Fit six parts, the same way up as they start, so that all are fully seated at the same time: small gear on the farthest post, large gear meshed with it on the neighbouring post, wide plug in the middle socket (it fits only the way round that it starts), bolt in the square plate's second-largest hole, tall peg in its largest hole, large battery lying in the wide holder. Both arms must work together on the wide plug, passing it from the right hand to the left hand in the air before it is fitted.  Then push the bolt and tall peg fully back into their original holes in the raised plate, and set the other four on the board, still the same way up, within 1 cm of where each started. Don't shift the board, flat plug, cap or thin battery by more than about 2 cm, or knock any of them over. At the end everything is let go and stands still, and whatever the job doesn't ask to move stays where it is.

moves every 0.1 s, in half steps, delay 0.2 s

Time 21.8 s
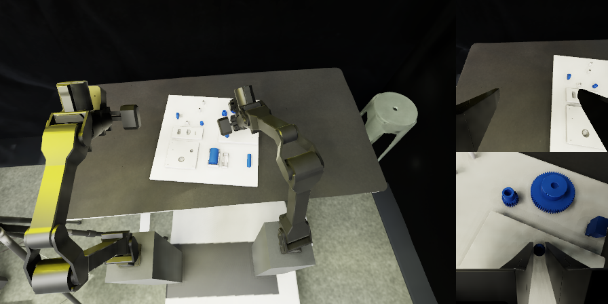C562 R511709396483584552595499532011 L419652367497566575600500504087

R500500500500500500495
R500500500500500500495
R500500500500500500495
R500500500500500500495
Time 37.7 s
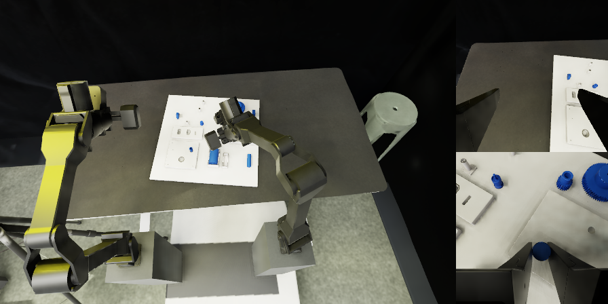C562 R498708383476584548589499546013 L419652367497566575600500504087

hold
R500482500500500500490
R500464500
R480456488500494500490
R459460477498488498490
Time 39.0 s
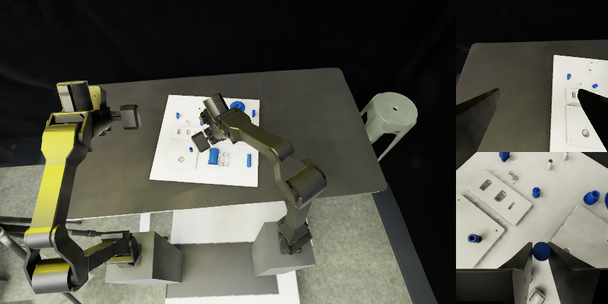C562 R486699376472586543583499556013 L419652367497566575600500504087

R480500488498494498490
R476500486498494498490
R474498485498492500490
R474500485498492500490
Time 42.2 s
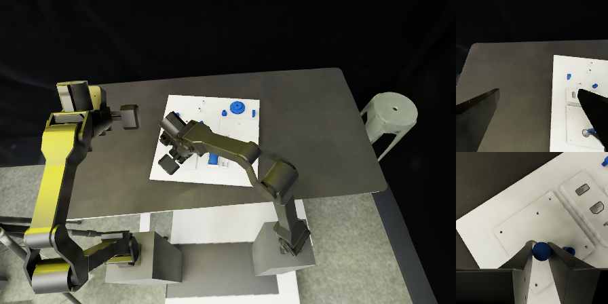C562 R458704360466589529564499577013 L419652367497566575600500504087

R492504497500498500490
R492506497498496500490
R496504499
hold
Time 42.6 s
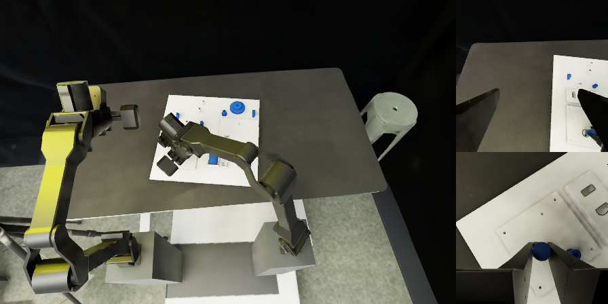C562 R457705359465589529563499578013 L419652367497566575600500504087

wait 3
R500504498
R502508498
R502508498
R500506500
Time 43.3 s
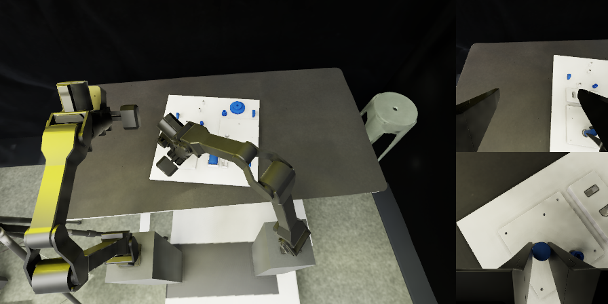C562 R456705359465589528562500579013 L419652367497566575600500504087

R500504502
R500504502
R500504502
hold
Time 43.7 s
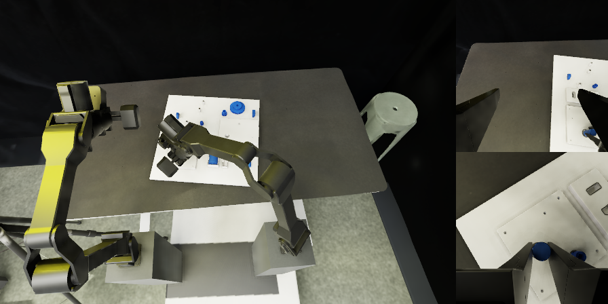C562 R456706359465589528562500579013 L419652367497566575600500504087

hold
R500504500502500500490
R500504500506500503490
R502504498507500507490
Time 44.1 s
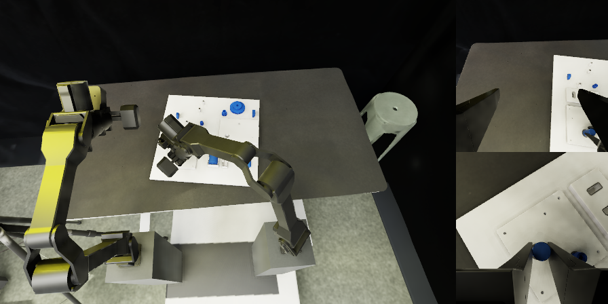C562 R456707359465589528562500579013 L419652367497566575600500504087

R500500498506500509490
R500500498506500509490
R502502500507500507490
R502504500505500505490
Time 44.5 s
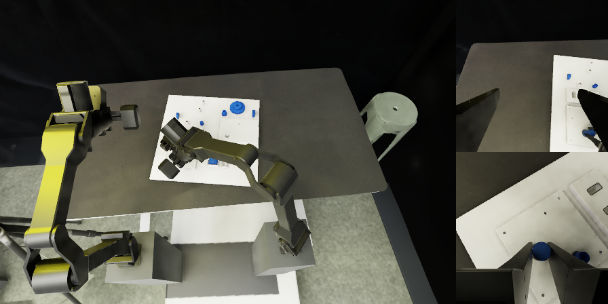C562 R456708359461587531562499579013 L419652367497566575600500504087

R500506500
R500506500
hold
hold
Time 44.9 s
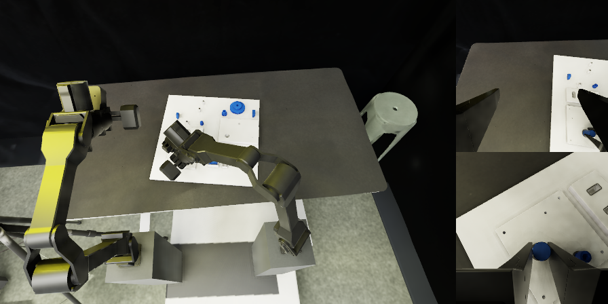C562 R456708359458584534562499579013 L419652367497566575600500504087

R500500500
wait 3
R500500500500500500520
R500500500500500500520
R500500500500500500518
hold
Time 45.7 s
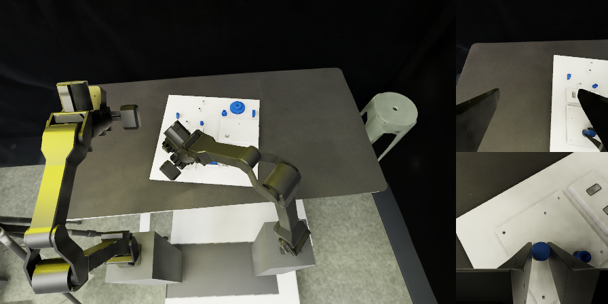C562 R456709359458584534562499579024 L419652367497566575600500504087

hold
hold
hold
hold
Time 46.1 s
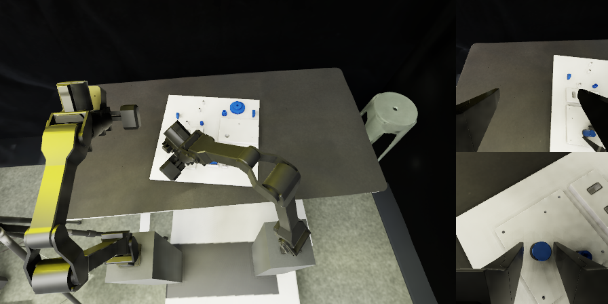C562 R457709359458584534562499579032 L419652367497566575600500504087

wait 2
R500476498
R500454498
R508446512500504500500
R519452522500506502500
R522474526500508502500
R520488526502506500500
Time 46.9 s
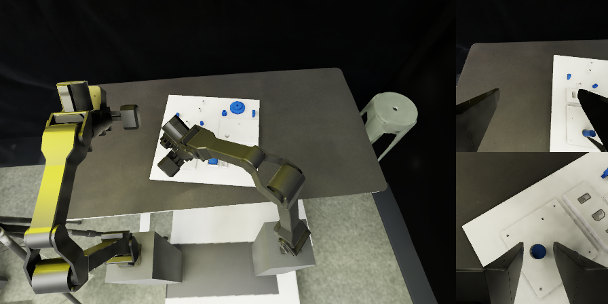C562 R457701360459584534563499578032 L419652367497566575600500504087

R518496524502506500500
R518496524502506500500
R518496524500506500500
R518496524500506500500
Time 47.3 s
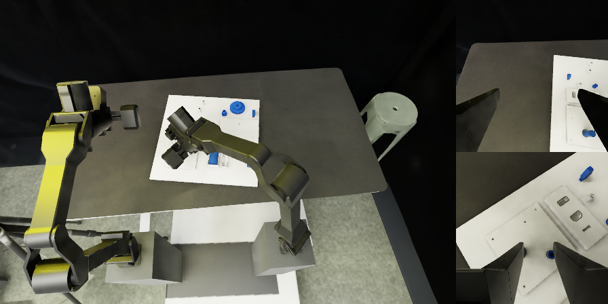C562 R461699365460584537566499575032 L419652367497566575600500504087

R517496521500506500500
R518498524500506500500
R518496524502506502500
R518498524502506500500
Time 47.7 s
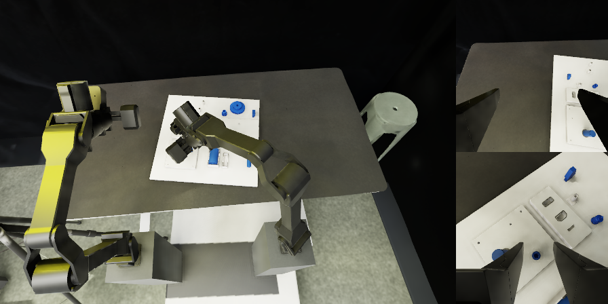C562 R465698369462584539570499572032 L419652367497566575600500504087

R518500524500506500500
R518498524500508500500
R518498524500508500500
R518498524500506500500
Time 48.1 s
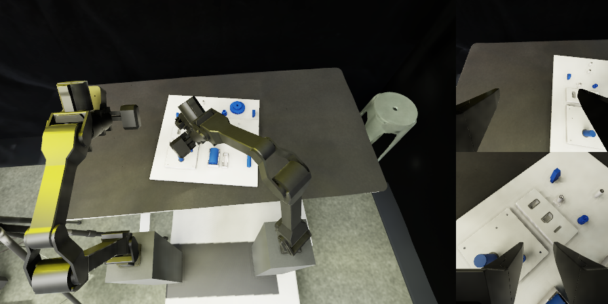C562 R468698374463583541573499569032 L419652367497566575600500504087

R515500519500504500500
R513500519502504500500
R517500521502506500500
R518500524500508500500
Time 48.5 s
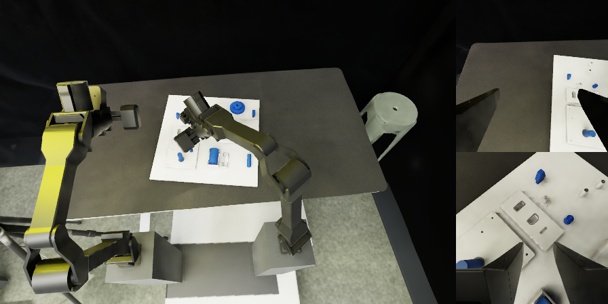C562 R472698378465583542576499565032 L419652367497566575600500504087

R518500525500508502500
R518500524500506502500
R518500524500506500500
R520500524502506500500
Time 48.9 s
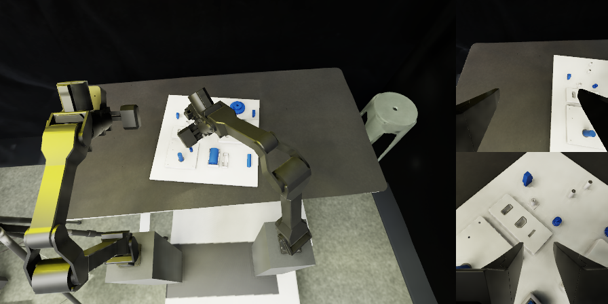C562 R475698383466583544579499562032 L419652367497566575600500504087

R515500517
R511502516500504500500
R517502521500506500500
R518500525500508500500
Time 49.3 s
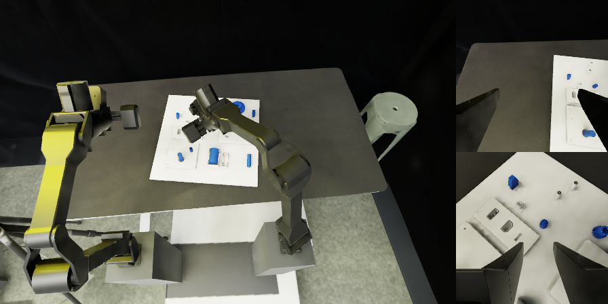C562 R478698387467583546581499559032 L419652367497566575600500504087

R520504524500508500500
R520502526502508500500
R518502524500506500500
R520502526500506500500
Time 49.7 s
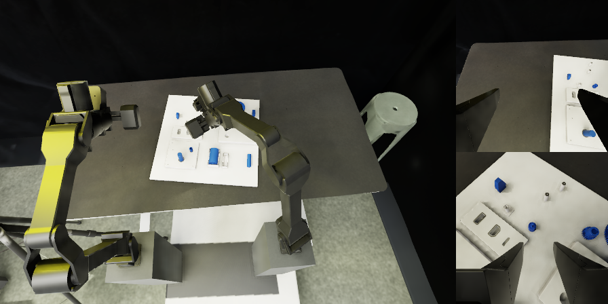C562 R482699391470582548583499555032 L419652367497566575600500504087

R513500517
R513502517500504500500
R515502521502506502500
R520504524502508502500
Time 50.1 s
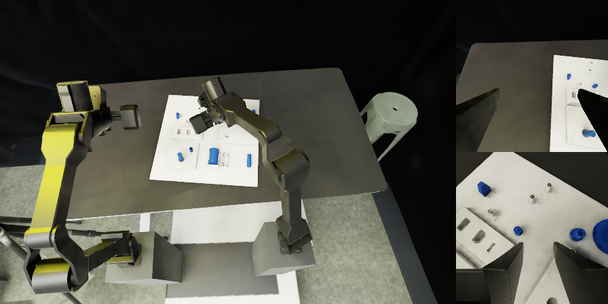C562 R485699395471582549585499552032 L419652367497566575600500504087

R520506524500508500500
R518504524500506500500
R516504523502506500500
R515504521500506500500
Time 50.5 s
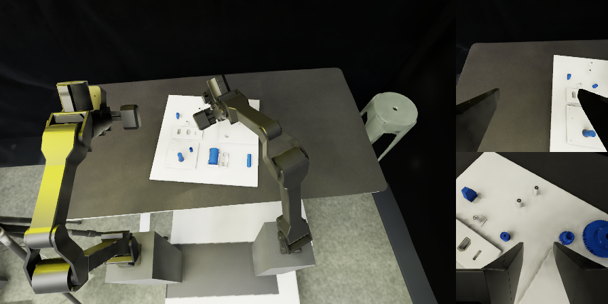C562 R488700400473582550588499548032 L419652367497566575600500504087

R513504519
R513504517500504500500
R512508514
R508510512502504500500
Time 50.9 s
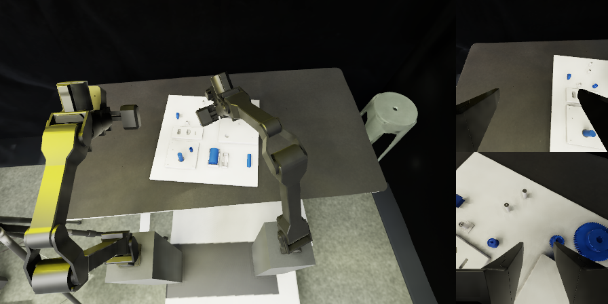C562 R491701403475582551589499545032 L419652367497566575600500504087

R508508512
R508508510500504502500
R508508510
R505506509
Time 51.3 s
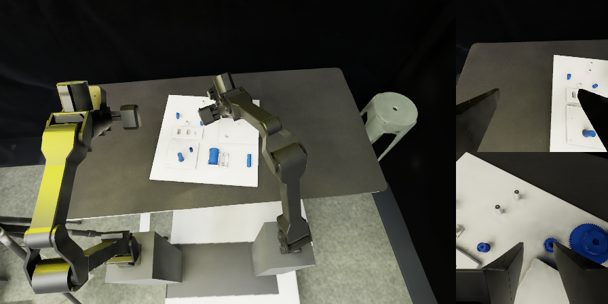C562 R493703406476581553590499543032 L419652367497566575600500504087

R505506509500502500500
R505504507
R507504507
R505504507502502500500
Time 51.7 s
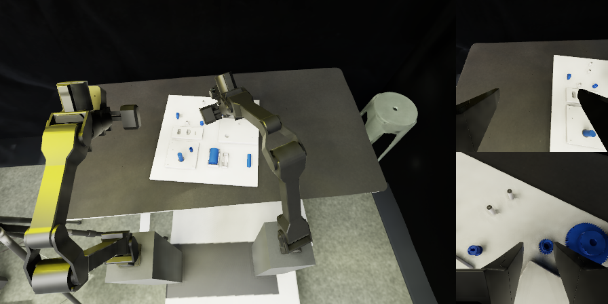C562 R494705407476582552591500542032 L419652367497566575600500504087

R505506507
R505504505500502500500
R505506505
R505506507500504500500
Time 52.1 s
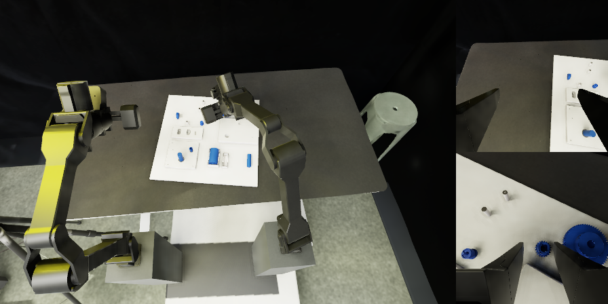C562 R495706409476581553591500541032 L419652367497566575600500504087

R505504507
R503504507
R503504507
R503502505
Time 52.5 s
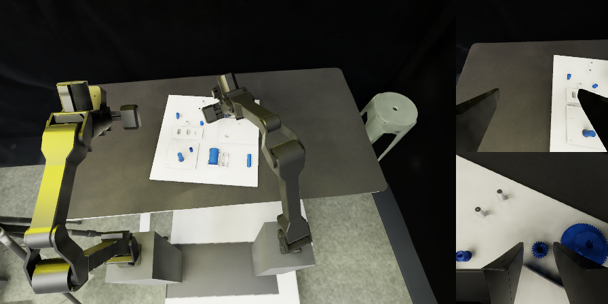C562 R496707410477581554592500539032 L419652367497566575600500504087

hold
hold
hold
hold
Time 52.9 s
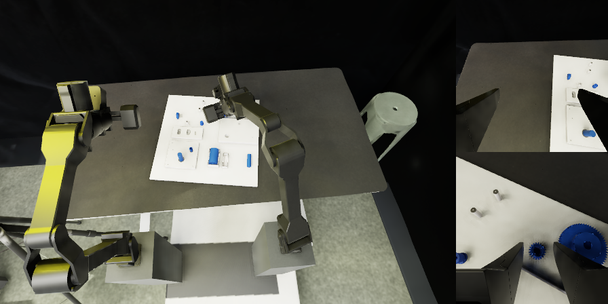C562 R496707410478581554592500539032 L419652367497566575600500504087

R498502500
R500506502
R499508504
R500510502
R498510500
R498510500
R500510500
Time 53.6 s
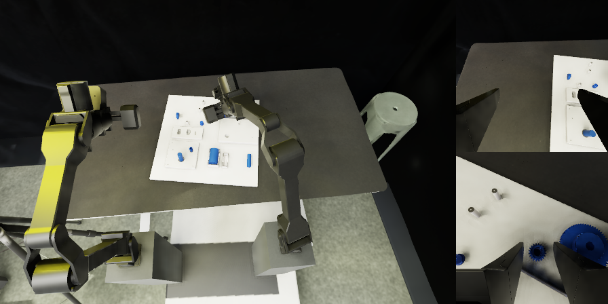C562 R496709411478581554592500539032 L419652367497566575600500504087

R500510500
R500506500
hold
hold
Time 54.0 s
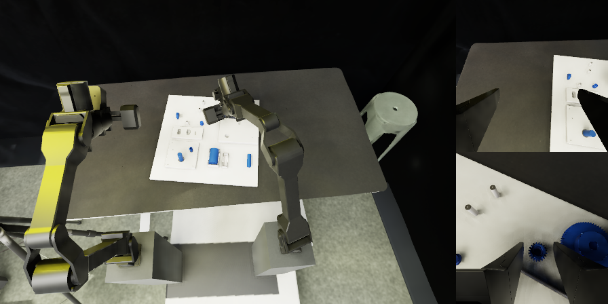C562 R496710411478581554592500539032 L419652367497566575600500504087

hold
R500502500500502500495
R500502500500502500495
R500498500500500500493
R500500500500500500493
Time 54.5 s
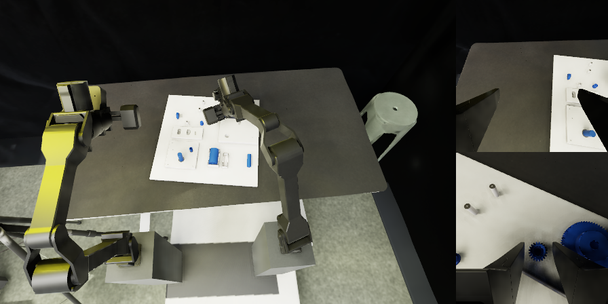C562 R496711411478581554592500539027 L419652367497566575600500504087

R500500500500500500493
R500498500500500500494
R500498502500500500493
R500500502500500500495
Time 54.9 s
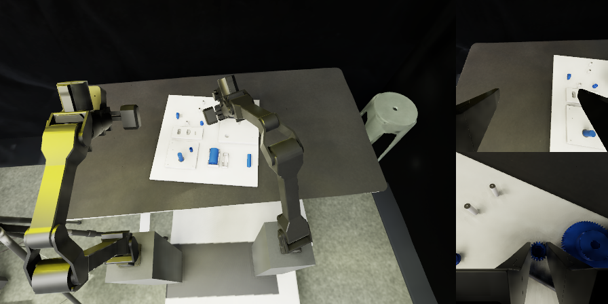C562 R496711410478581554592500539014 L419652367497566575600500504087

R500500500500500500495
R498502498500500500495
R500502500500500500495
R500500500500500500506
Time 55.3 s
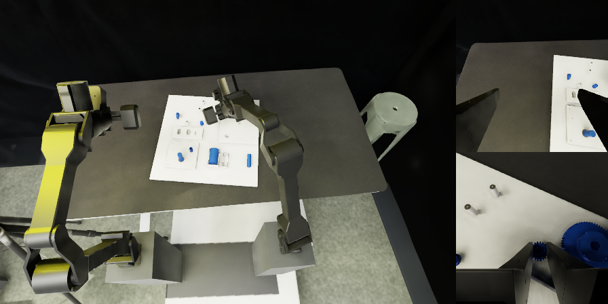C562 R496711411478581554592500539012 L419652367497566575600500504087

hold
hold
hold
R500484500500500500490
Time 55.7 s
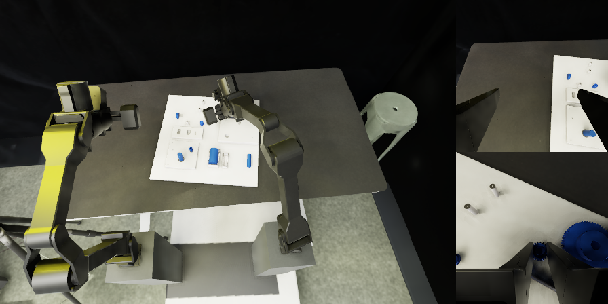C562 R496711410478581554592500539012 L419652367497566575600500504087

R498468500
R480454511
R462454522500496500490
R461468524
R473488517500496500490
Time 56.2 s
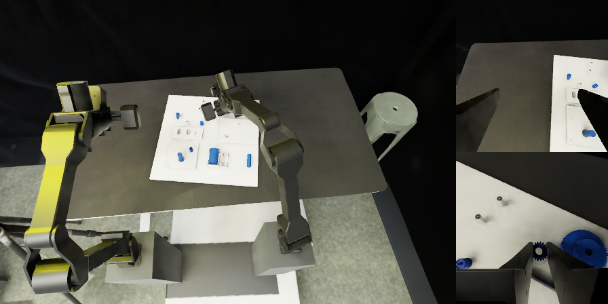C562 R492703413477581554592500540012 L419652367497566575600500504087

R477496514
R475496516500496500490
R475494516
R477494514500496500490
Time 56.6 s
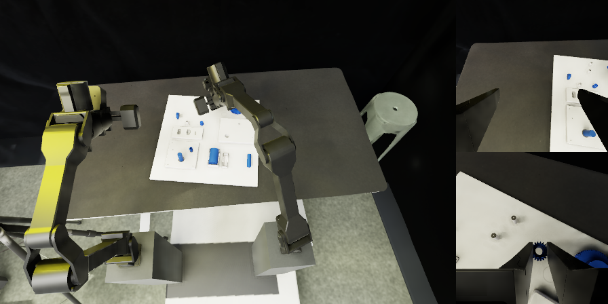C562 R487702416476581553591500542012 L419652367497566575600500504087

R482496511
R486496508
R488502508
R486502508500498500490
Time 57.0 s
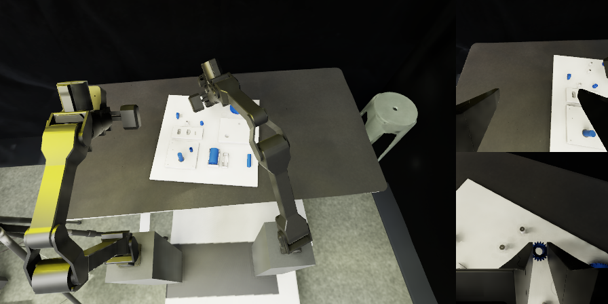C562 R483701418475582552590500544012 L419652367497566575600500504087

R486506508
R488504508
R490502508502498500490
R491504506
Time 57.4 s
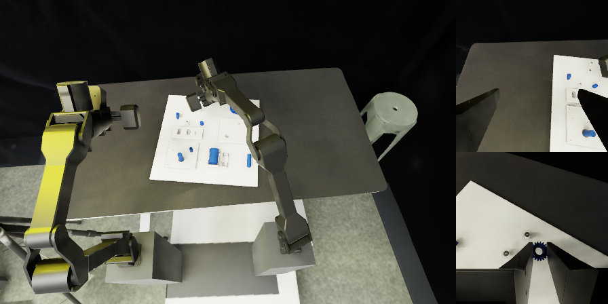C562 R481702420475582552590500544012 L419652367497566575600500504087

R491502505
R493502505
R493502505500498500490
R493502505
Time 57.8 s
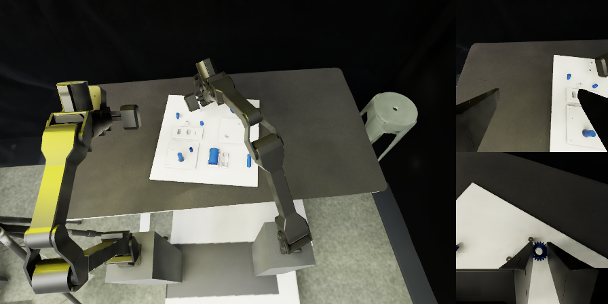C562 R479703421474581552589500545012 L419652367497566575600500504087

R493502505
R493502507
R491502505
R491502505
